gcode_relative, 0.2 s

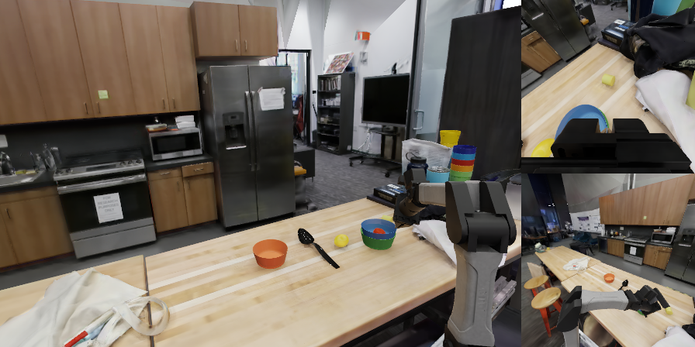R 393 -257 76, 65 -40 -64, -66 -72 -23, 0. Camera -213 547 572, 87 -41 -29, -44 -90 -6

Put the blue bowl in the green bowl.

G91 G1 X-0.2 Y0.6 Z-0.9 A0.0 B0.0 C0.0 S0.0
